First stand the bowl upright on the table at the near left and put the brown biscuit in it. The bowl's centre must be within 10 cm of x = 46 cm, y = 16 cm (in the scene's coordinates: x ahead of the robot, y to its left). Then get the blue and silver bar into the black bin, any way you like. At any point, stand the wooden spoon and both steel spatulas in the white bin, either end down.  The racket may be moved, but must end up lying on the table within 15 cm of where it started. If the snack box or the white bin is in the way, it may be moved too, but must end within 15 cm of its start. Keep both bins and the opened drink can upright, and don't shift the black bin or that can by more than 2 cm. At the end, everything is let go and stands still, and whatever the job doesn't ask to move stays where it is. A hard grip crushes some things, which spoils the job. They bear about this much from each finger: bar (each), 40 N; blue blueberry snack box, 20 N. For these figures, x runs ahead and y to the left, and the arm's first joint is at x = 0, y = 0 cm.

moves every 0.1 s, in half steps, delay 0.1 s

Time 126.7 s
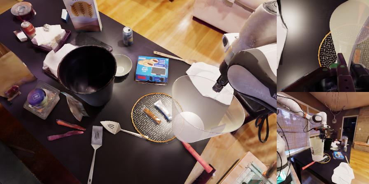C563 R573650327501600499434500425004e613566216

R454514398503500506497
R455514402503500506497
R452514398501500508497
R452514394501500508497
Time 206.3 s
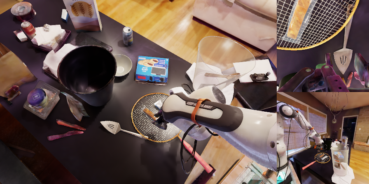C563 R519705317448585505469486406036e590571240

R432560504518500516500
R445550513515500511500
R441556516517500508500
R435558516517502510500
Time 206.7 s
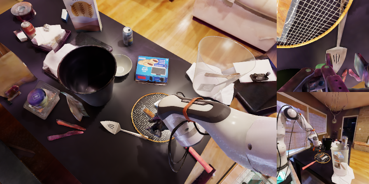C563 R511712312441581508471489405036e584573243

R427562511519502512500
R441556514515502509500
R445554515515500507500
R448548519513502507500
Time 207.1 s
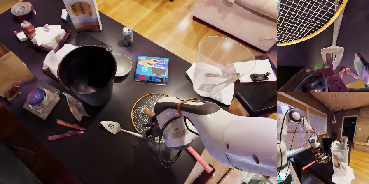C563 R504719308437576513471493404036e578577247

R448542519513502509500
R452538521513502509500
R460534522511502507500
R471526529509502505500
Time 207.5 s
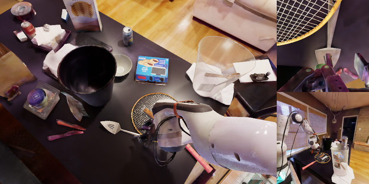C563 R498723306434573516472496404036e573580249

R475522531508502503500
R475518533508502503500e462522504
R475520529508504503500e460522500
R474522525508504503500
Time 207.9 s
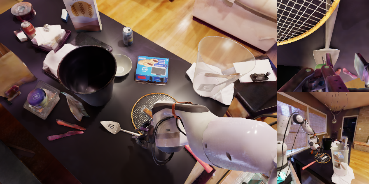C563 R496725305433572517472497404036e571582250

R474522523508502503500
R476522526508502503500
R483518532508502503500
R487514535508504501500e472520503
